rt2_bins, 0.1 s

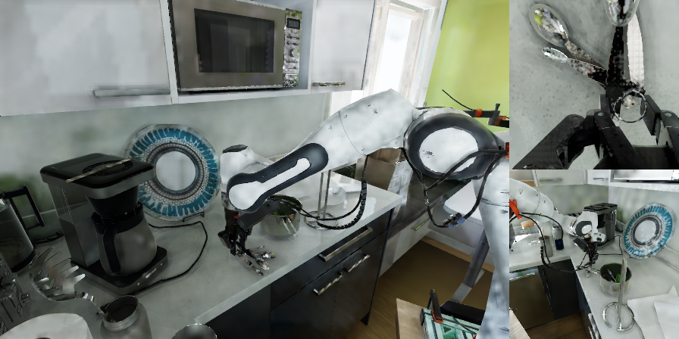R 656 -58 42, 1 -1 -100, 30 95 -1, 37. Camera 320 515 574, 40 -84 -36, -90 -43 0

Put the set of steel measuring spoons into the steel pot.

0 126 128 140 128 128 128 255
